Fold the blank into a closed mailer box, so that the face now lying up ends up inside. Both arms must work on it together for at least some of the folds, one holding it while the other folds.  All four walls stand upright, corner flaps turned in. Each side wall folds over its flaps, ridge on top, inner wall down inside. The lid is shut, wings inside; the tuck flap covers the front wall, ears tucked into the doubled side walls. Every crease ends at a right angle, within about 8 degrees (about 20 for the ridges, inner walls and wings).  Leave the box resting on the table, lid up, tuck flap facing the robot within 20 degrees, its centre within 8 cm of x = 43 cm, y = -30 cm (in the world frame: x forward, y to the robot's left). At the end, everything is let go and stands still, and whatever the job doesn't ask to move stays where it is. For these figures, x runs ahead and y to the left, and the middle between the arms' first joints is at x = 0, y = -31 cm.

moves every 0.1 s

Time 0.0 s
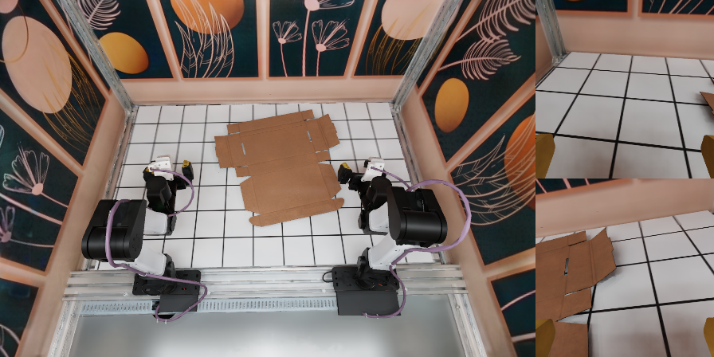C561 R582719383496524597599514500093 L420714382487522597599499514093

R488503507495497498500 L526501494492503495500
R476505514491495496500 L551501488485505489500
R462506524486492494500 L575500483477508483500
R459503530484492492500 L579502481470505480500
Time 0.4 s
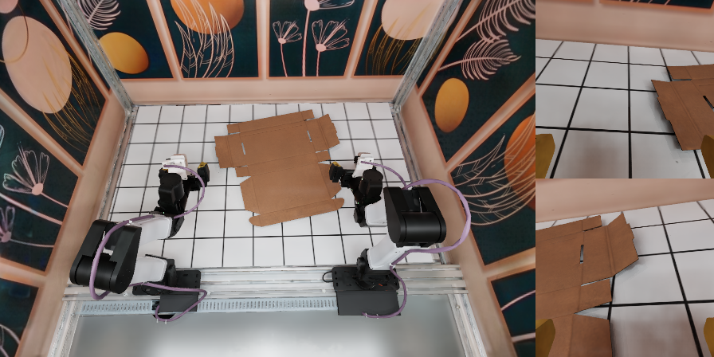C561 R572721388488533594599513508093 L440710379503532595599490501093

R459506530481492490460 L571514478462503480491
R460513526478493489460 L564524472457502481491
R461519523476493488460 L553525471456502481495
R461526521474493488460 L551524472456504480500
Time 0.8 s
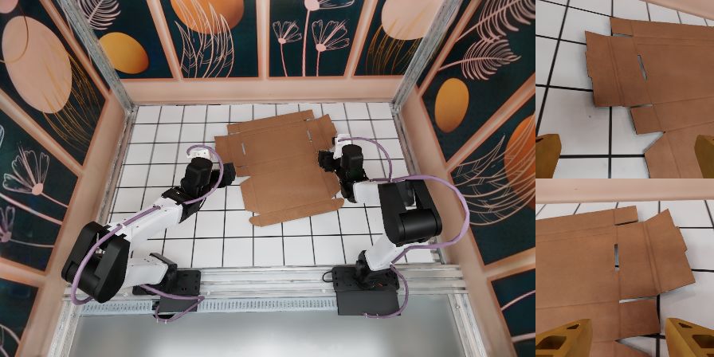C561 R556720399481548586598508517035 L463711375519559578595470499085

R461529520473492487460 L547522473456507479500
R461527519473492487475 L548518473457509477500
R460524519474491487492 L542513475458511476500
R460523517474491487500 L537510476459512475500
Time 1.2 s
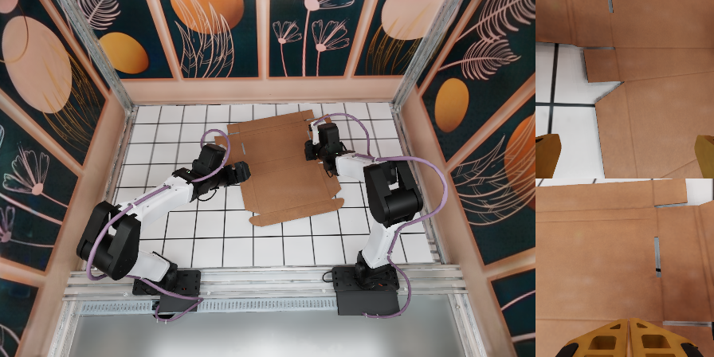C561 R541724410478567571596504526000 L477716370540578549587451506085

R461523515474490487500 L525509480461511476500
R461524513474490487500 L517508482463511476500
R470523506477491488500 L512514484474508482500
R478522499479492489500 L510519485483506488500
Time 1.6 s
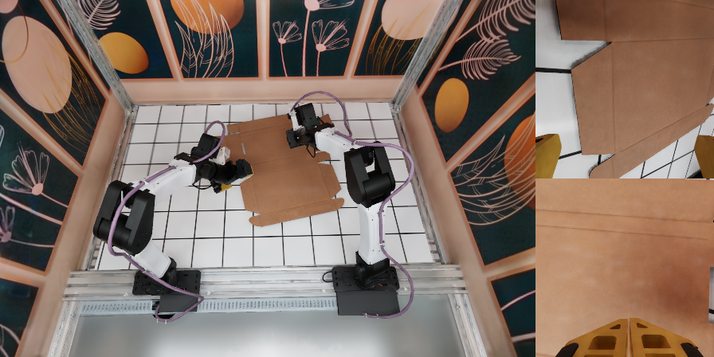C561 R527728419478580556594502535000 L481721368557579521578439517085

R491519490484494491500 L508513488491505493500
R499514488488496494500 L505509491494503495500
R502511487492497496500 L503505494496502496500
R500507492495498497500 L502503495497502497500
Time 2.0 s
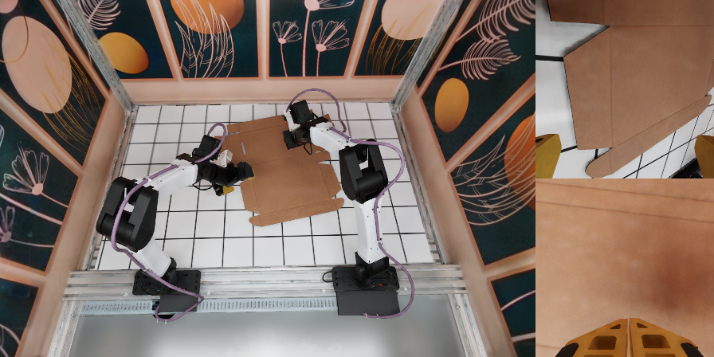C561 R526731418481586547593501537000 L483723367560578517576438518085

R499504496497498498500 L501503496497501498500
R499504497497498498500 L501504496497501498500
R498503498498499498500 L500504496
R499502498 L499503497
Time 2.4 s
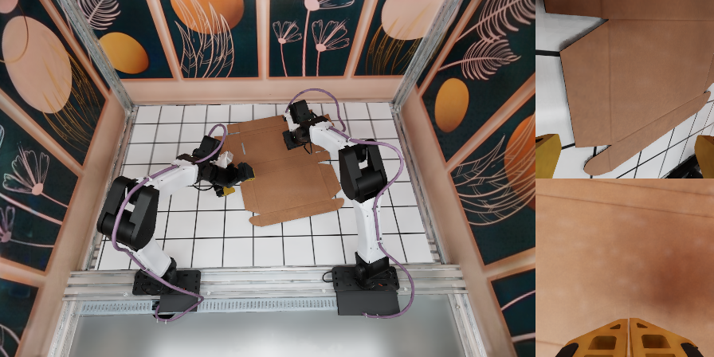C561 R526731417482587545593500538000 L483724366562577515575437518085

R499502498 L499501499
hold
hold
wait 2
R500508502 L503509503
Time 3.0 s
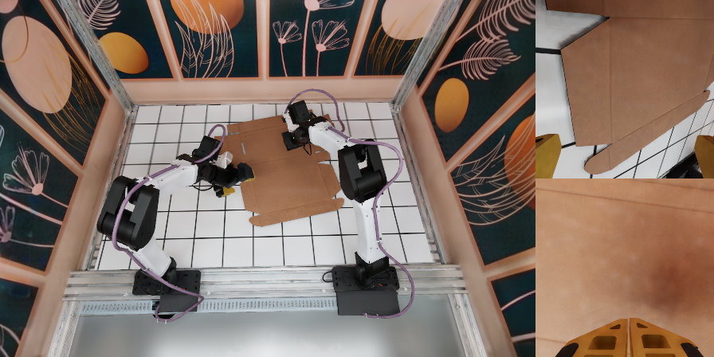C561 R526732416482588544592500538000 L483724365562577514575436519085

R500515503 L506517504
R499519503 L508521505
R499518504 L508518505501501500500
R499515504 L509512505
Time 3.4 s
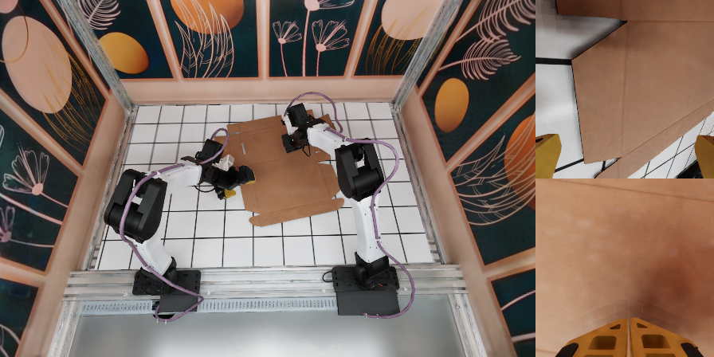C561 R526736417482588543592500538000 L484731367561578513575437520085

R500512503 L508507505503501499500
R501513501 L507506503
R501513500 L506507501
R501514500 L506509500
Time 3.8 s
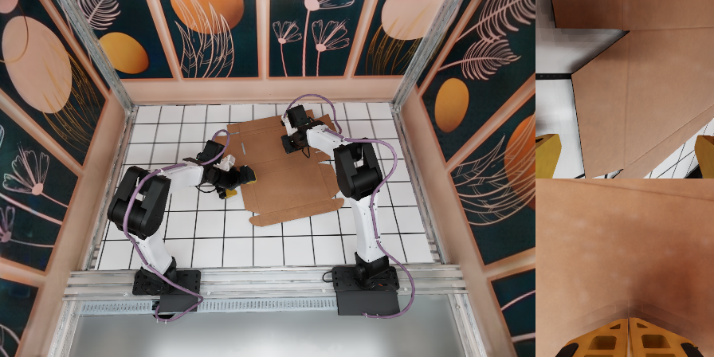C561 R525739417482588544592500538000 L484733368562577514575437519085

R501512500 L505506499
R501512499 L505506499
R502512499 L505505499
R502510499 L505505499
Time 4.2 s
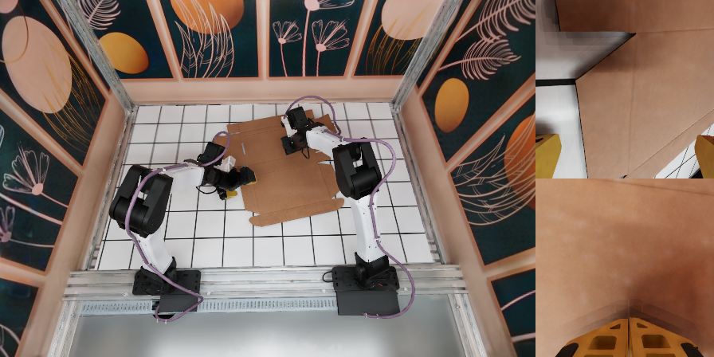C561 R525740418482588544592500538000 L484735368562577514575436519085

R502509499 L505503498
R501507499 L505501498
R502506499 L505500498
R502507499 L505500498
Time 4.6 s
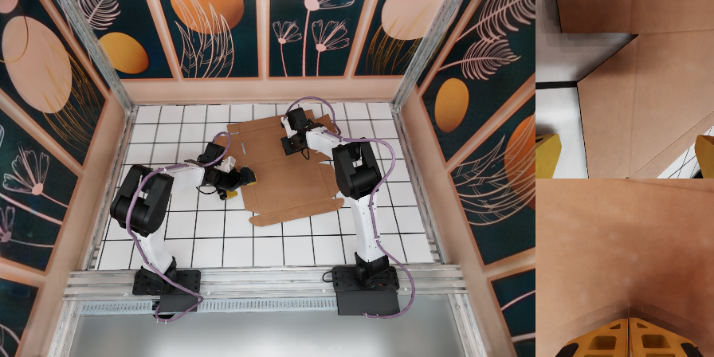C561 R525741417482588545592500538000 L484736368562577514575436519085

R502505499 L505501497
R501503500 L504501497
L502501498
R501502499
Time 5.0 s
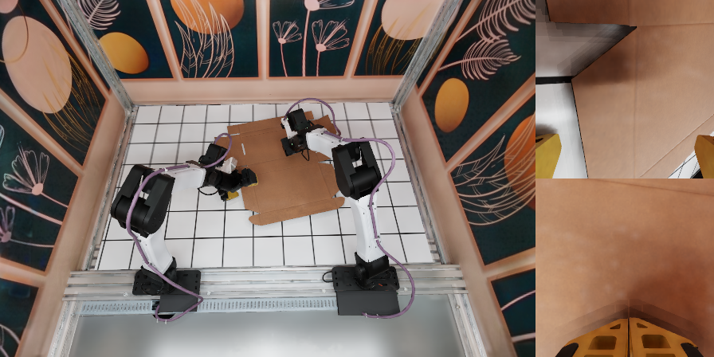C561 R525742418481587545592500538000 L485736367562577514575436518085

R501502499
R502502499
R502502498
R502502498
R502501498
R502502498
R502502498
R501502499 L500500501
R500503500
R500503500 L503500501
R500503500 L506499502
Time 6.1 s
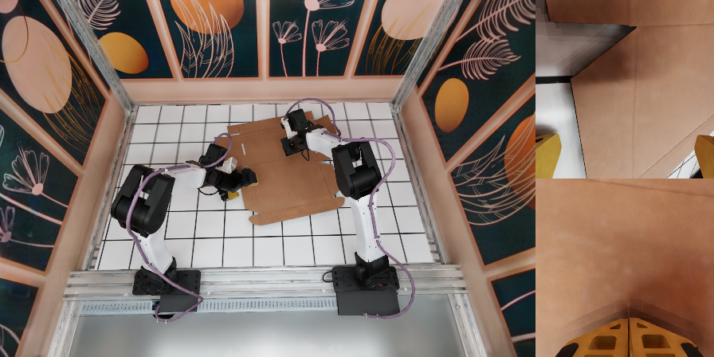C561 R525742418481587546592500538000 L486736367563577513575436518085

R500503500 L508499503
R500503500 L508499505
R500503500 L507497507
R500503500 L508495508
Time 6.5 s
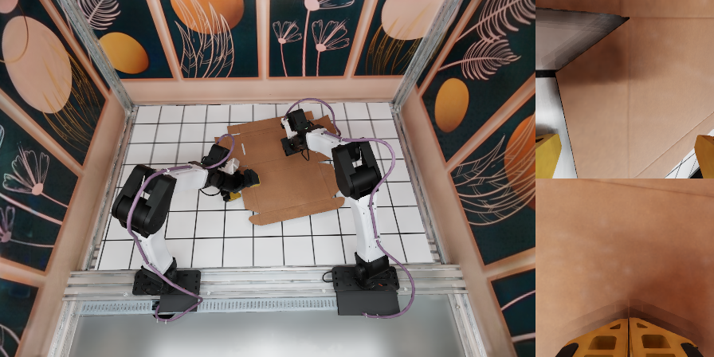C561 R525742418481587546592500538000 L488736367563577513575436518085

R500503500 L510491509
R500502500 L512488510
R500503500 L516483511
R500503499 L519480511
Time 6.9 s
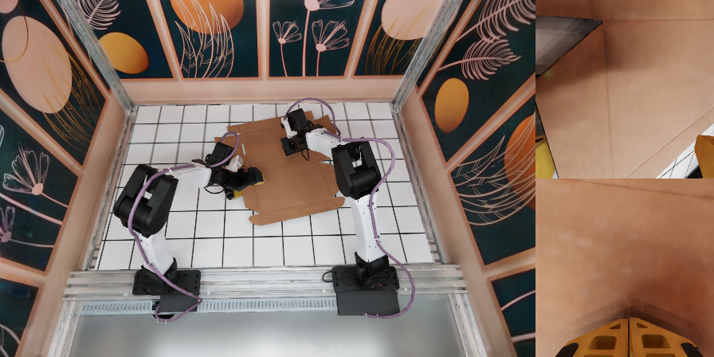C561 R525742418481587546592500538000 L492733368563576514574435517085

R501502499 L520481510
R501503499 L519484508
R501502498 L515491507498498502500
R501503498 L514496506498498502500
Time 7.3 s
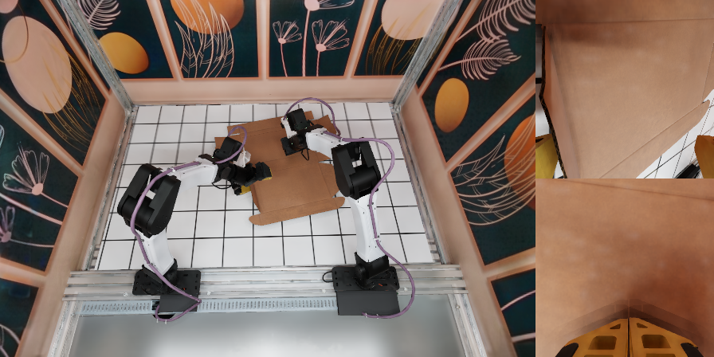C561 R525742418481587546592500538000 L498729370564576514574435516085

R501503498 L509498506498498502500
R501502498 L505497505
R501502498 L488493501
R501502498 L473490496
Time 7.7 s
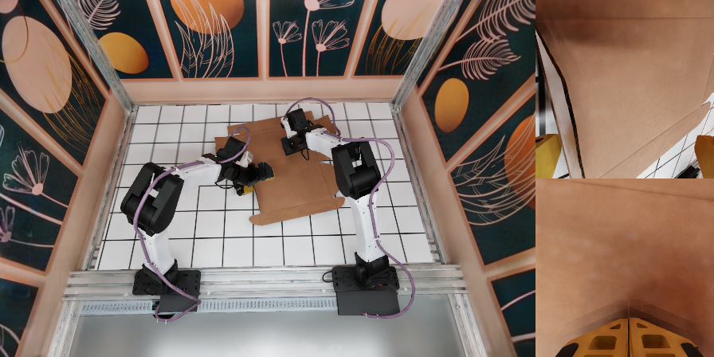C561 R525742418481587546592500538000 L499730369563577513575436518085

R501502498 L460488494
R501502498 L450486492
R500502499 L463484495
L468487497501503500500
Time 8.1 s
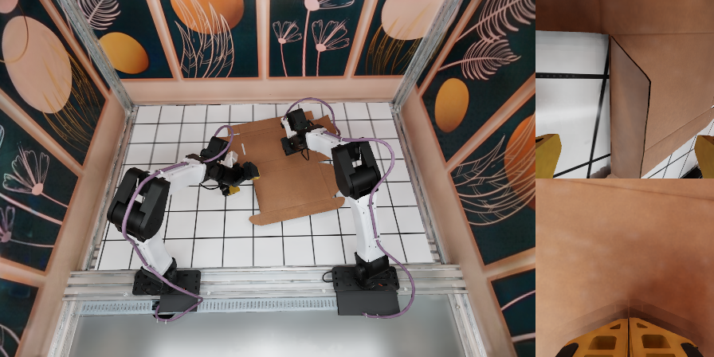C561 R525742418481587546592500538000 L487729369560578516575438521085

L469491499500505501500
L463493508499504501500
L460492517500504501500
L474489515500504500500
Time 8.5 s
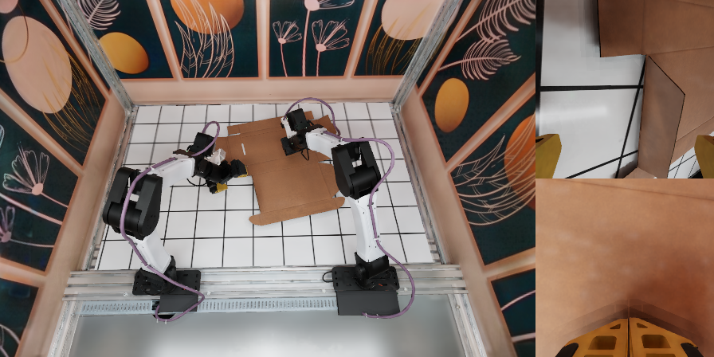C561 R525742418481587546592500538000 L475729373558580516577440522085

L480492521500505500500
L482497524498505500500
L481498526498504500500
L480499531498503500500
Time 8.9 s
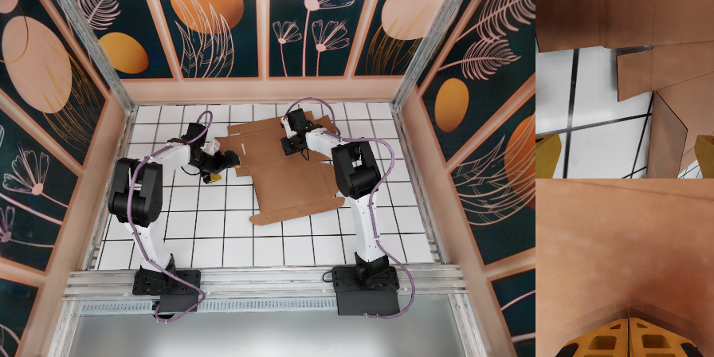C561 R525742418481587546592500538000 L470729381556581516579442520085

L482498531498504500500
L484499535498504500500
L486499525498503500500
L488499519497503499500
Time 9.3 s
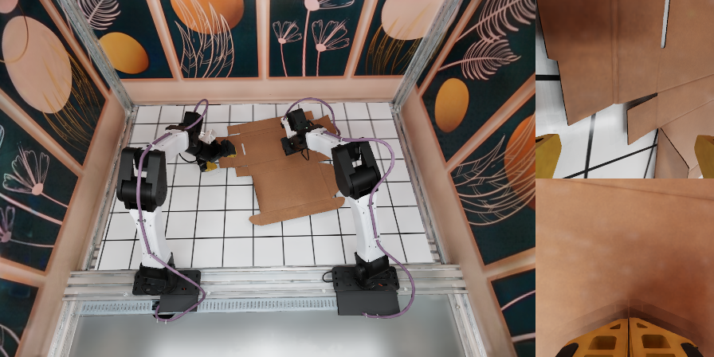C561 R525742418481587546592500538000 L465731394555582516580443519085

L490499516497503499500
L491498518497502499500
L494503511498502499500
L497506502497501498500
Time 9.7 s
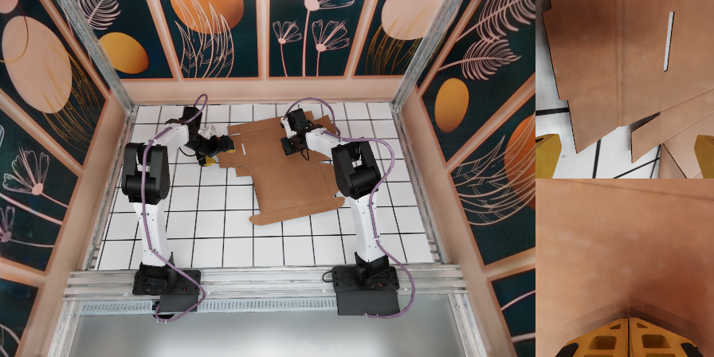C561 R525742418481587546592500538000 L463732399554583515581444518085

L499507498497501498500
L499507499498501498500
L499509498498501498500
L499510498
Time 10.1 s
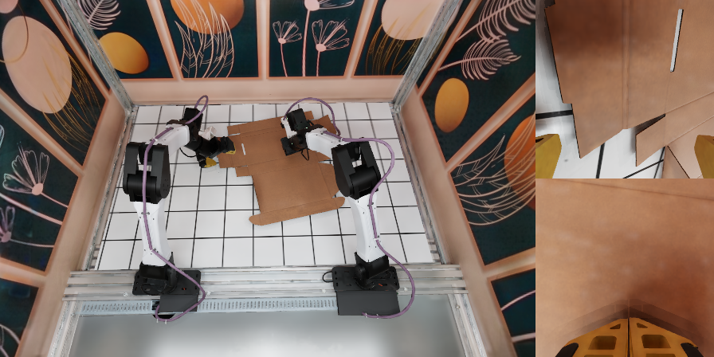C561 R525742418481587546592500538000 L463734399554583514581444519085

L499509498
L499510497
L499510498
L499509498
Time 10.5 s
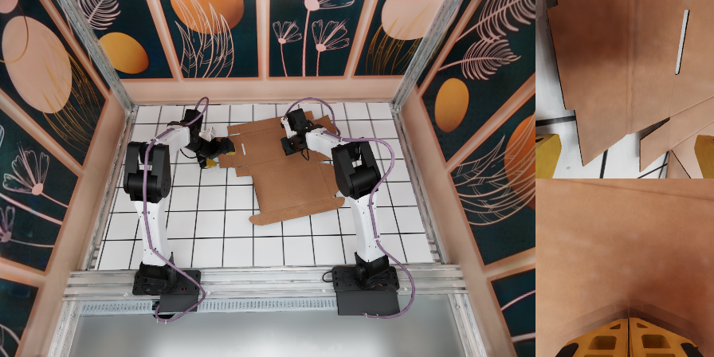C561 R525742418481587546592500538000 L463736399554583514581444519085

L499507497498501498500
L499505497
L499504497
L499504497
L499504497
